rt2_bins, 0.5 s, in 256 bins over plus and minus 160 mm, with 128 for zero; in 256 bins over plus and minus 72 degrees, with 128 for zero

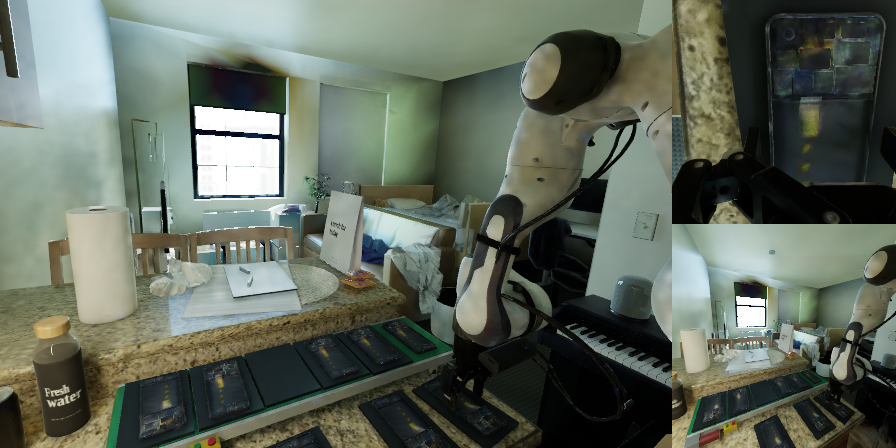R 395 -117 18, -2 0 -100, -3 100 0, 89. Camera -20 470 547, 85 -48 -20, -48 -87 4

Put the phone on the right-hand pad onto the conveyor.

0 128 128 128 128 128 128 0
